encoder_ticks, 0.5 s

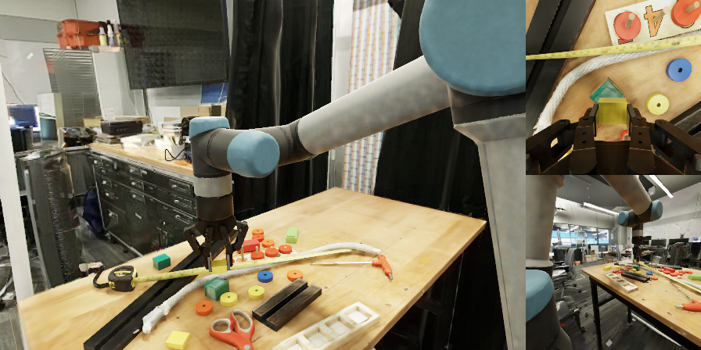R joints -180 -76 98 -112 -90 33, 566 129 83, 0 0 -100, -55 -83 0, 30. Camera 47 468 424, 72 -65 -24, -68 -73 -3
-5,1184,3167,768,1022,2425,30

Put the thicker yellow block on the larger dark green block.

1,1215,3181,722,1022,2431,0
